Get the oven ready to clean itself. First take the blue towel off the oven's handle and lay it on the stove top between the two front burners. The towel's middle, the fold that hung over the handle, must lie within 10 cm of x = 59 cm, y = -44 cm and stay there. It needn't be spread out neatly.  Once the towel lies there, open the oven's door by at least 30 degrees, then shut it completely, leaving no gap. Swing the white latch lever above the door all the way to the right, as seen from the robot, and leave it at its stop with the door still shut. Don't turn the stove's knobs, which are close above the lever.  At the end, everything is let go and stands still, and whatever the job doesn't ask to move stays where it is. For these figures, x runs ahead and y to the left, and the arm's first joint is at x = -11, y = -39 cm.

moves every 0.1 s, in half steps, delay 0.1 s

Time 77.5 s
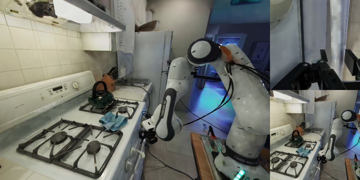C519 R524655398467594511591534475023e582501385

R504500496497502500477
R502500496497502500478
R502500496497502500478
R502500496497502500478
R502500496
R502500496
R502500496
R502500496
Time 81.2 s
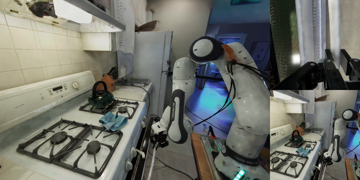C519 R546659392478597507593523472016e585499385

R630554461494496473490
R640560457493496471490
R650564456493494469490
R635560460494494473490
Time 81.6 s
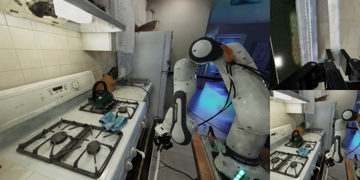C519 R553662390483598505594518470015e584499386

R643566457493494471490
R629560462494494473490
R642568459491494470490
R630564461493492471490
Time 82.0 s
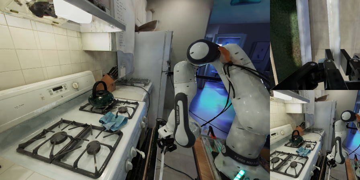C519 R559664388486599505594515470016e583501387

R642572459491492470490
R629566462493492471490
R637572460491492470490e453568517
R622566464493492471490
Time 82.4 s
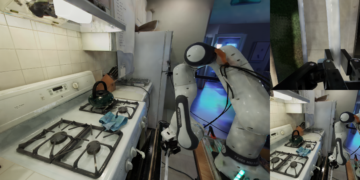C519 R568668386491600503595510470018e581505389

R625570464493492471490
R622570464493494471490
R619570466491496473490
R605562469494496476490
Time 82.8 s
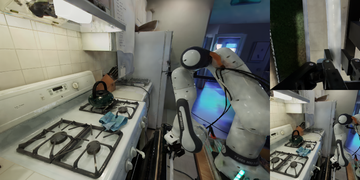C519 R575672384497600502595504470020e579509390

R599560471494494479490
R590556474494494479490
R586554475495492480490
R580550478495492480490
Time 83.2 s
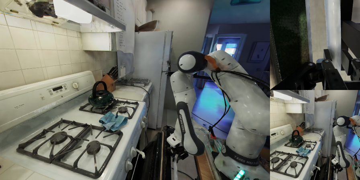C519 R580675382499600500595501469021e577512392

R577548477495492480490
R573548479496492481490
R573546479496490481490
R572546480495490483490
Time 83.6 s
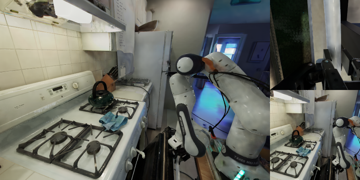C519 R583678381502600500595498469022e576515393

R564542481495490483490
R560538482496490484490
R556534484498490486490
R552532485496490487490
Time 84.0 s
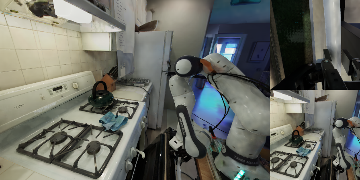C519 R585679381503600499595497469022e575516393

R550530486496490487490
R550530486496490487490
R550530486496490487490
R550530486496490487490
R537526490498490489490
R526522495497490491490
R511516500499490493490
R497512506499490496490
R481504512501490499490
R465498518501490501490
R450486525503490506490
R432476530503490509490
R417466536505490512490
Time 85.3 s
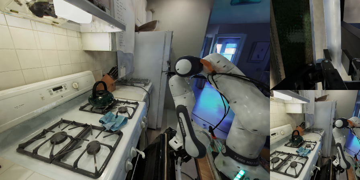C519 R584679381503600499595496469022e576515393

R401456543506490516490
R389450548509490519490
R381446551510492523490
R372444553512492525490
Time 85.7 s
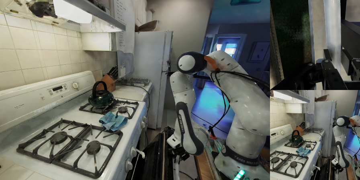C519 R580675382502600498595498470021e578510390

R369446556512494525490e521446467
R366448559512494525490
R365450560512494525490
R363454558512494525490
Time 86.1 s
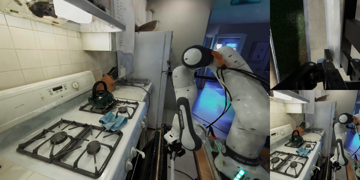C519 R571669385496600500595504470018e581504387

R365456560512494525490
R365460560512496525490
R368466560510496523490
R372470559512496522490
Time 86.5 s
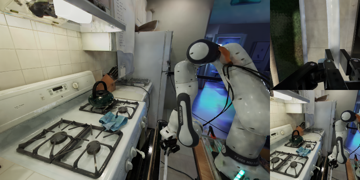C519 R559663388487599503595514471016e584499384

R376474558511496520490
R380480553509498519490
R386484548508498517490
R392488543506498516490
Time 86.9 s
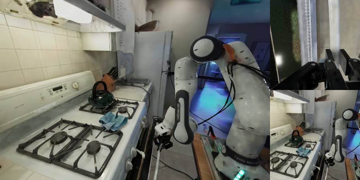C519 R547658392479598506594522472016e585497383

R397490539506498516490
R401494537505498514490
R405496536507498513490
R425502531505498512490e477520502
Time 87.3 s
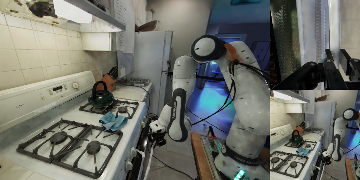C519 R537656394474596507592527473017e585497382

R435504530505498509490
R444508528505498509490
R458510525505498506490
R462512524506498503490
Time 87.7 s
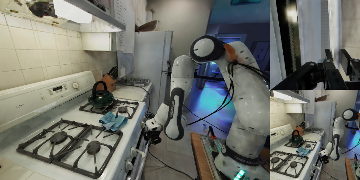C519 R530654396470595507591531473018e584497383

R467512523506498503490
R468514519506498503490
R474514513
R475514515
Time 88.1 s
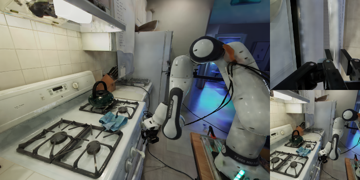C519 R526654397468594508590533473018e584498383

R475514515
R475514515
R478516515
R483516513
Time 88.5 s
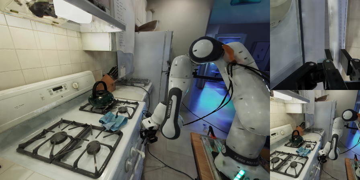C519 R525654398467594508590533473018e583498383

R483516513
R481516515
R481516515
R500500500500500500490
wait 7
R500500500500500500516
R500500500500500500516
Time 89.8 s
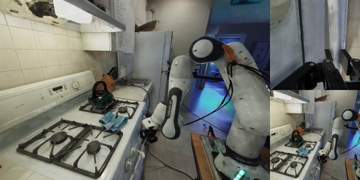C519 R525654398467594508590533473018e583498383

R500500500500500500516
R501500501501498499510
R503500506
R503500506
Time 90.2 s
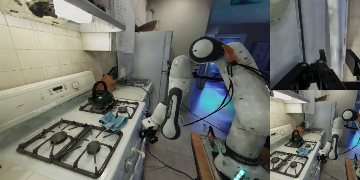C519 R524654397467594507590534471034e583498383

R504500507
R503500506
R503500506
R503500506
R503500506
R501500504
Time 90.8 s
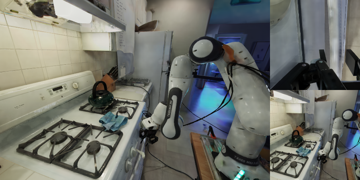C519 R525654398468594508590533473034e583498383

hold
hold
R507474499501500499500
R516448496502500496500
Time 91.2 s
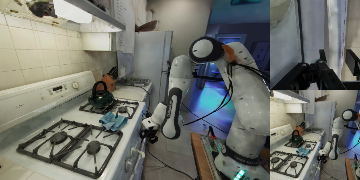C519 R525654398468594508590533473034e584497381

R524420475500506494500
R530398450497512494500
R523408422494522497500
R512424401492530500500
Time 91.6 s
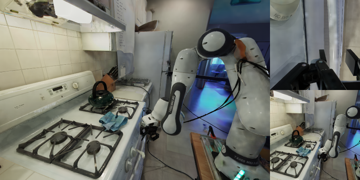C519 R526643395471595509590531470034e589490374

R505448400490534501500
R498468398487540504500
R491482402486544505500
R494492432489534502500
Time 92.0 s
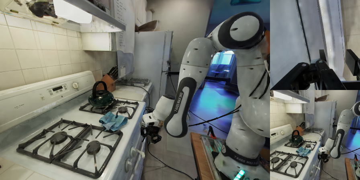C519 R525637380471595509584529454034e592483361

R488494432487536504500
R486496429487542504500
R488496446490534504500
R476502435490536504500
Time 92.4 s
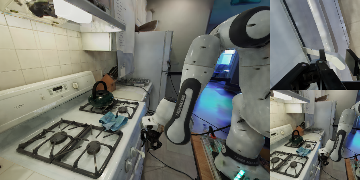C519 R524636369472596508574527439034e591482354

R470506438488538505500
R471508454490534504500
R471526469491526503500
R476544492496518501500
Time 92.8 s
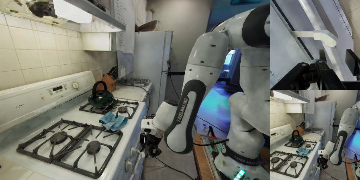C519 R520635360471595508565526428034e589483349

R479556506497514500500
R478558509500512500500
R477554510501510501500
R478544512500508503500
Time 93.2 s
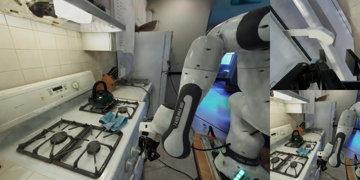C519 R519640359472596507563524426034e585485349

R481538512500508503500
R481534512501508504500
R481532509501506504500
R481534509501506504500
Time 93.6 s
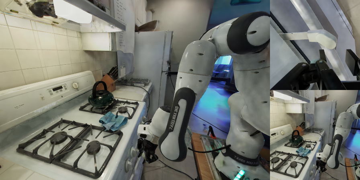C519 R518644360473596508562524425034e581489350

R483532508501504504500
R486528508501504504500
R487522507
R488518505
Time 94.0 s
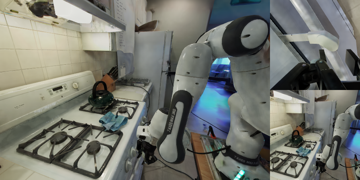C519 R517646360473596508561524425034e579490351

R488516505
R490514507
R491514505
R496512504
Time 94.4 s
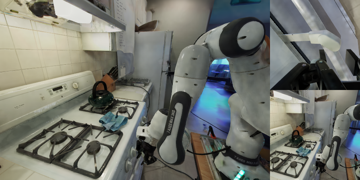C519 R516647360472595509560525424034e578491352

R497508503
hold
hold
R500496497
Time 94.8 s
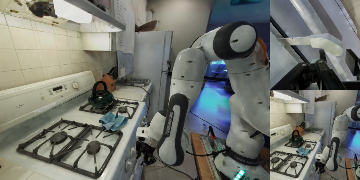C519 R516648361471595509560525424034e576493353

R501494499
R501496499
R503496500
R503496500
R503496500
R503496500
R503496500
R503496500
R503496500
R503496500
R503496500
R503498500
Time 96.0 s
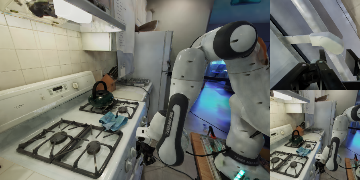C519 R515648361471595509560525424034e576493353

R503498500
hold
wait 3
R517500512501490499500
R530500527506478497500
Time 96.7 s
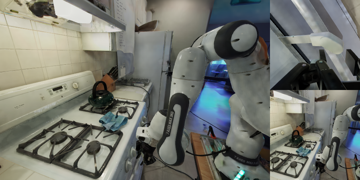C519 R517648361471595509561525425034e577492354

R545498546510464496500
R554496564513456496500
R557494576516452496500
R558494583517450498500
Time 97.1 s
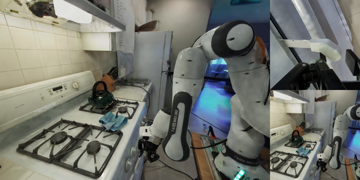C519 R522648366472596508574527438034e579491358

R553494587519448496500
R550494590519446496500
R542494592519446496500
R537494593519446496500
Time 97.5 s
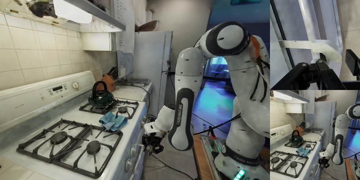C519 R529647378472596508587529461034e583490366

R530496597519446496500
R525498597519446496500
R519498600517446495500
R512500601517448495500
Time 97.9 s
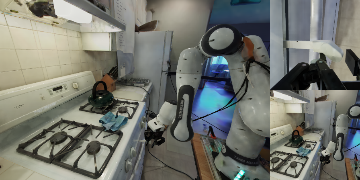C519 R533646390470595509595530488034e587489372

R504502605516448494500
R497502609516448494500
R494504585512462495500
R490506580513466496500
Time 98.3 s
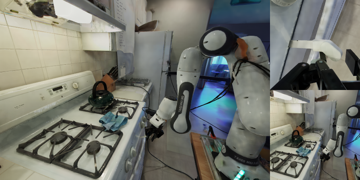C519 R534645402471595509595528513034e591489378

R485508572511468498500
R483510567510468496500
R482512566509474497500
R482514560504482499500
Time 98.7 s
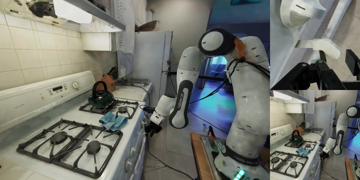C519 R533644409471595510593525528034e594490381

R481516553503486500500
R483518543501490499500
R484518539500492500500
R484518536
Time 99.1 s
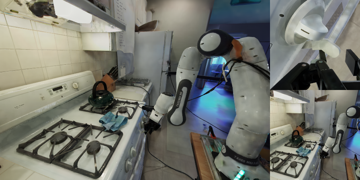C519 R532644414471595510591524532034e595490384

R484516536
R483516538
R486516532
R488516528
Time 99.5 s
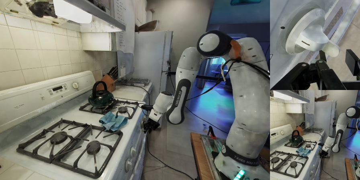C519 R531645415471595509591524533034e596491385

R488516525
R488516525
R488516525
R488516525
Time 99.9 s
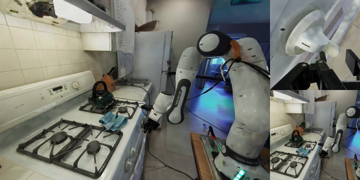C519 R531645415472595509591524533034e596491385

R488514525
R488510525
R488508525
R488506525
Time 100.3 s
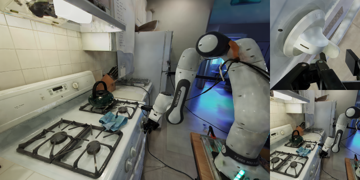C519 R531646415472596508591524534034e596492387

R489504524
R491502525
R491500525
R491500525
R501500501501506504513
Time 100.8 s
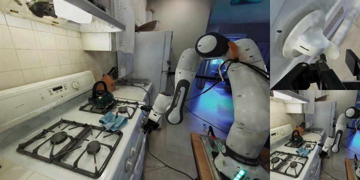C519 R531647415472596508591524534034e596492387

R511500479500512503513
R529478454496522498511
R542454428492532497500
R559418410489540491500
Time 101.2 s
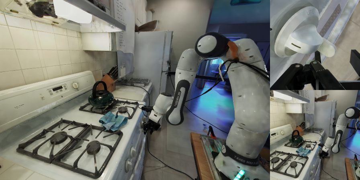C519 R533647413473596508593524527048e597490384

R574390404486544485500
R566404428491534487500
R560428458498522489500e577436415
R553460481500514492500
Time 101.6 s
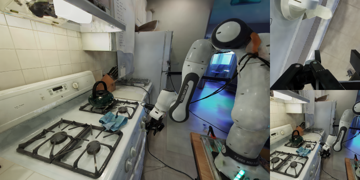C519 R539634402478597505597521511048e606482375

R539484489500510494500
R525496488499506496500
R516498488500506497500
R512498486
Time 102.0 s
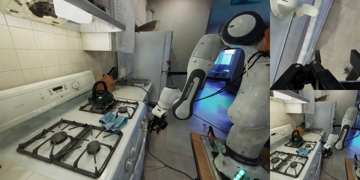C519 R541633402480598506598520509048e609479372

R508496488
R505494490
R502494496
R500496500
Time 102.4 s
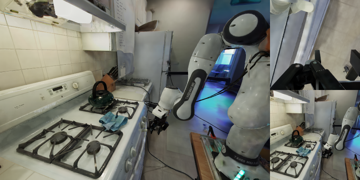C519 R542633401481598506598519508048e609478370

hold
hold
hold
hold
